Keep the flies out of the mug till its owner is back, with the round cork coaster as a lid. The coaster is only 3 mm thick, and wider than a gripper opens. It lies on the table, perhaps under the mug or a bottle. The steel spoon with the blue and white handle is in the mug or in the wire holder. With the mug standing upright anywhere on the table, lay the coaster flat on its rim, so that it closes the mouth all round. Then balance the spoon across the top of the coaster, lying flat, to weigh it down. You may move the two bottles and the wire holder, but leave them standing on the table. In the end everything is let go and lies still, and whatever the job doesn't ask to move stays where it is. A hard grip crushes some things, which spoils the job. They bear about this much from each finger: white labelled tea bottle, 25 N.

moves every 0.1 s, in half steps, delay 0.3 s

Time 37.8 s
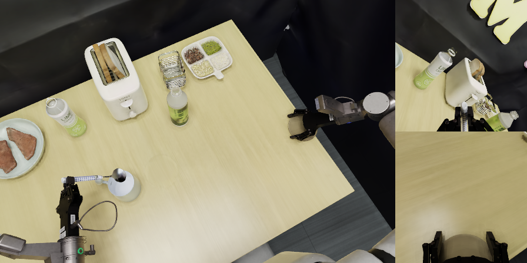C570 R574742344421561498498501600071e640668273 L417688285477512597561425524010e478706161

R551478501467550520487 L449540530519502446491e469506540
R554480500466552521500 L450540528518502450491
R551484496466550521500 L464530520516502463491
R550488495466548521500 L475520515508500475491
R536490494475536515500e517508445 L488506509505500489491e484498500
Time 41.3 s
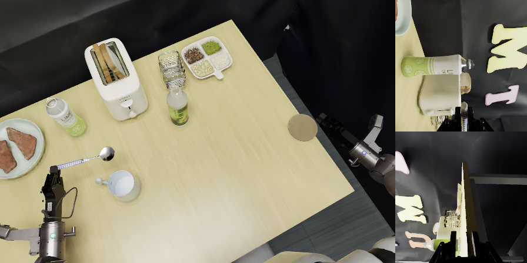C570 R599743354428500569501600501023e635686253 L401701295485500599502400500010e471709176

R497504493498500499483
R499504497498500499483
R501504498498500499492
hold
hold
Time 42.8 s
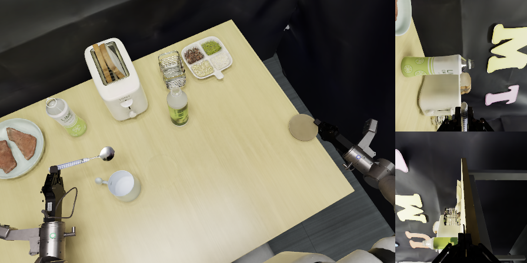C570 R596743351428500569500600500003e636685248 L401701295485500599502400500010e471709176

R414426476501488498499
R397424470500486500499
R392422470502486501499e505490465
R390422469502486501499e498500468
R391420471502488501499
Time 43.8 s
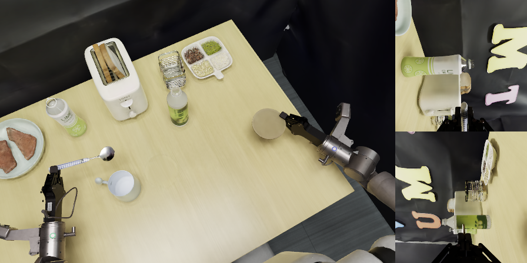C570 R554710341417501556501600499003e642678237 L401701295485500599502400500010e471709176

R366468470502484504499
R368466471503484502499
R366470470501486503499
R366476470502486504499
R367482468502484504499
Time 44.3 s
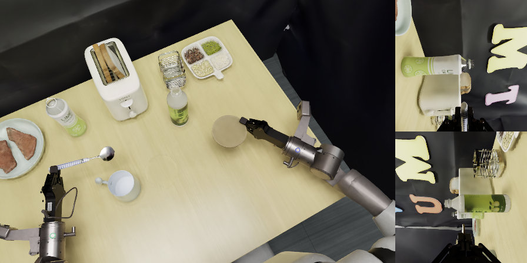C570 R522704332411502545501600499003e634688243 L401701295485500599502400500010e471709176

R369504472501486503499e407556530
R371520473501486503499e399552523
R370534471501486503499
R372538472501486503499
R377538472499486502499
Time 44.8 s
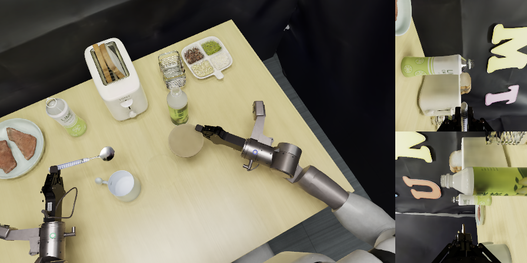C570 R490704325406501534501600500003e616700252 L401701295485500599502400500010e471709176

R383538473500486500499
R412526479502490501499
R438516486502492501499e444506508
R471506494
R490498501
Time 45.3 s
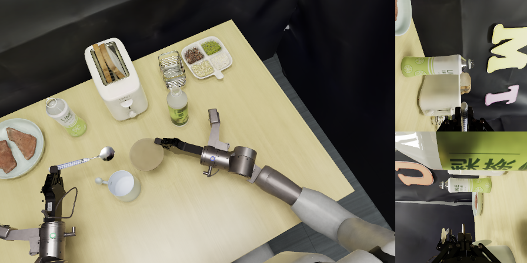C570 R461714318403501523501600500003e594707258 L401701295485500599502400500010e471709176

R500496504
hold
hold
hold
hold
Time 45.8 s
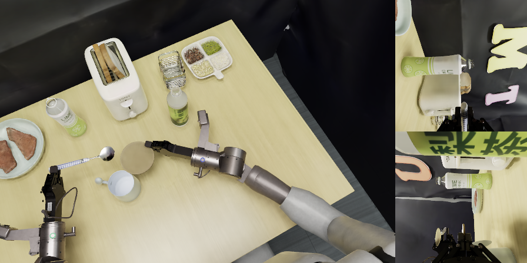C570 R456716316402500520500600500003e588707258 L401701295485500599502400500010e471709176

hold
R495502490
R488504481
R476510459
R467514443
R464514436
R466514440
R472512453
R479512461
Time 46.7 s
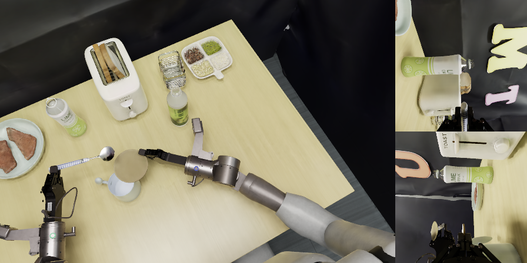C570 R451717309402500520500600501003e586708255 L401701295485500599502400500010e471709176

R488510477
R495512485
R499510495e505498510
R499508497e507498516
R500504500500500500514
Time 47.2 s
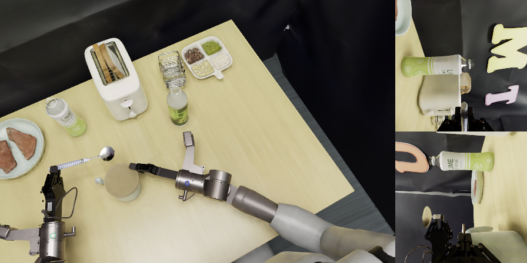C570 R445719300402500520500600501003e583709251 L401701295485500599502400500010e471709176

R500502500500500500514
R502502501500500500511
R502502501
hold
hold
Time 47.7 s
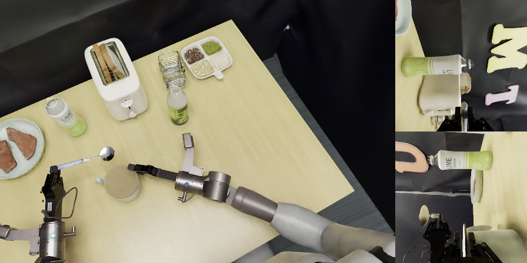C570 R445720299402500520500600500014e583709253 L401701295485500599502400500010e471709176

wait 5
R505500508 L511506493
R510500515 L523514486
R523500535 L546532474
R534498551 L562544463
R556492574501502498515 L573552457e550484430
R567488585500502500515 L573552457e542478423
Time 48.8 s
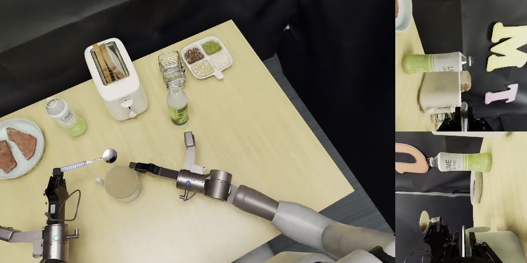C570 R447720301402500520500600500015e585708254 L404703293485499599502400499010e474709173

R577486593501502498511 L559544468
R579484593 L541530478
R561486572 L518512490
R542490551 L507506497e486492477
R518496520 Le481494481
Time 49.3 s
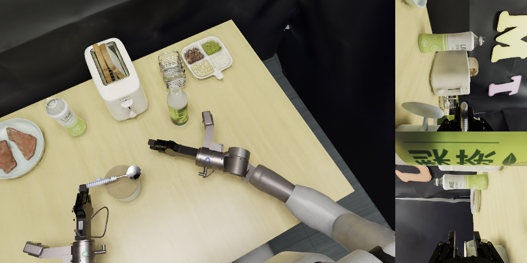C570 R461718319402500520500600499030e592706261 L419713285485499599501400499010e484706160

R506500509 L504502500
hold
hold
hold
hold
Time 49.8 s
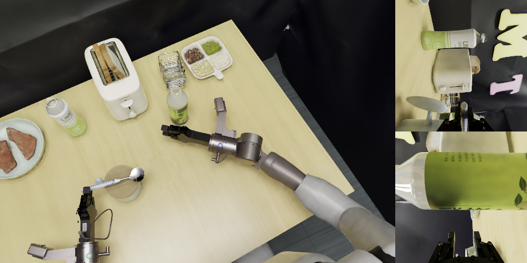C570 R469717328402501521501600500030e597704265 L420714284485500599502400500010e483704157

L500504500
L500508500
L501520503
L501526503
L501524503e484498492
L499518502e482496491
L502514501
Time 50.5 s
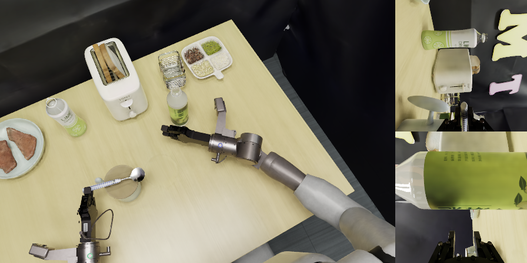C570 R469717328402501521501600500030e596704265 L421715284485499599501400499010e483704157

L500510500
L500506500498500499518
L500504500498500499518
L500504500500500500515
hold
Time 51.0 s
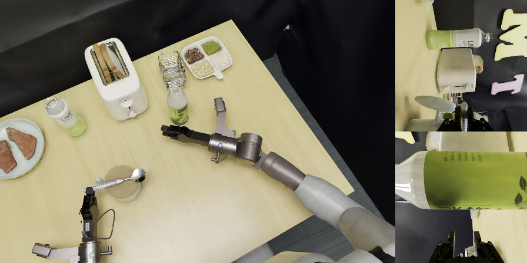C570 R469717328402501521501600500030e596704265 L421718284485499599502400500010e481704156

L500504500
hold
hold
hold
hold
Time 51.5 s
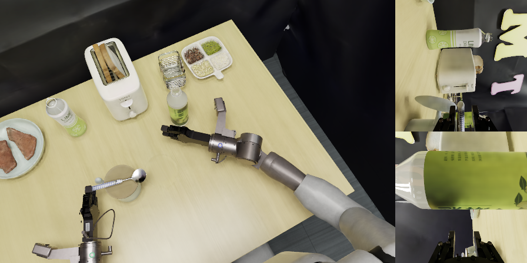C570 R469717328402501521501600500030e596704265 L421719284485499599501400500026e481704155

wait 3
L500500493
L502500485
L505496465
L506490452
L507476439501500498514
L509462431501500498514
L509462442500500500510
L507468458
L504480479
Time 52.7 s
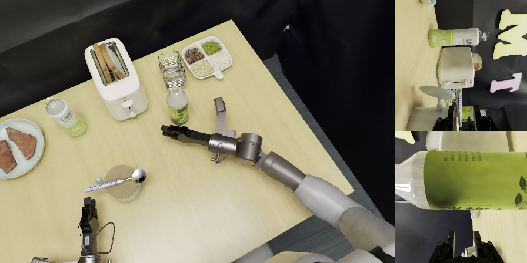C570 R469717328402501521501600500030e596704265 L422716274485500599501400500034e484700149

L500492493
L500496500
L500496500
L500496500
L500496500
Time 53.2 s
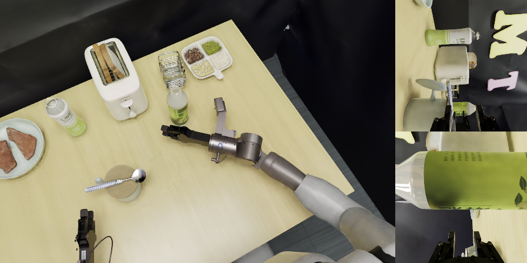C570 R469717328402501521501600500030e596704265 L423712267485500599502400500039e487696143

L500496500
hold
hold
hold
hold
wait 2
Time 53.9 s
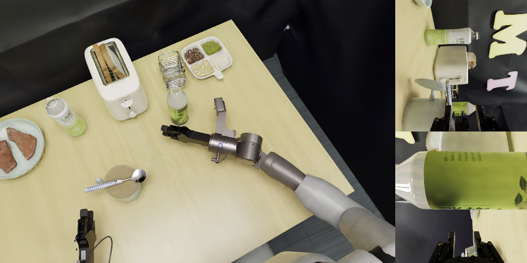C570 R469717328402501521501600500030e596704265 L423711267485500599501400500039e487696143

hold
hold
hold
hold
hold
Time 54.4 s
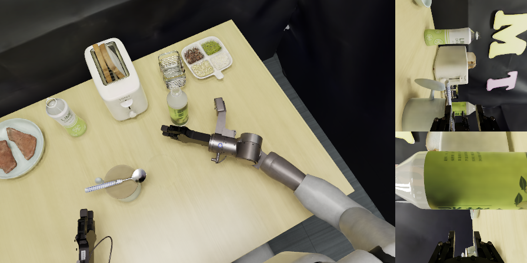C570 R469717328402501521501600500030e596704265 L423711267485500599501400500039e487696143

hold
hold
hold
hold
hold
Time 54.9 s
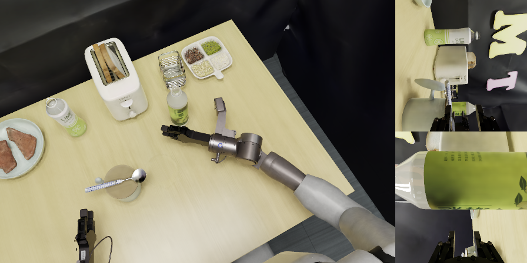C570 R469717328402501521501600500030e596704265 L423711267485500599501400500039e487696143

done
